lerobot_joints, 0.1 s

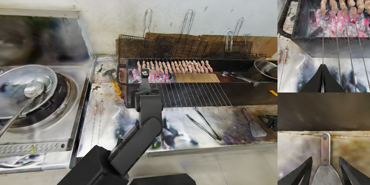R joints -9 39 -12 -63 -32 26 34, 468 -535 89, 77 1 -64, 1 -100 0, 50. L joints 43 -33 -48 102 36 46 -70, 540 211 259, 69 0 -72, 0 -100 0, 2. Camera 277 270 667, 55 -9 -83, -7 -100 7
{"right_j1.pos": -9.2, "right_j2.pos": 38.5, "right_j3.pos": -12.3, "right_j4.pos": -62.9, "right_j5.pos": -31.6, "right_j6.pos": 26.1, "right_j7.pos": 33.6, "right_grip.pos": 50, "left_j1.pos": 42.8, "left_j2.pos": -32.8, "left_j3.pos": -48.2, "left_j4.pos": 101.9, "left_j5.pos": 35.6, "left_j6.pos": 46.0, "left_j7.pos": -70.4, "left_grip.pos": 2}

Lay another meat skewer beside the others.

{"right_j1.pos": -9.2, "right_j2.pos": 38.5, "right_j3.pos": -12.3, "right_j4.pos": -62.9, "right_j5.pos": -31.6, "right_j6.pos": 26.1, "right_j7.pos": 33.6, "right_grip.pos": 50, "left_j1.pos": 45.2, "left_j2.pos": -34.9, "left_j3.pos": -47.6, "left_j4.pos": 103.9, "left_j5.pos": 37.1, "left_j6.pos": 45.6, "left_j7.pos": -71.9, "left_grip.pos": 0}
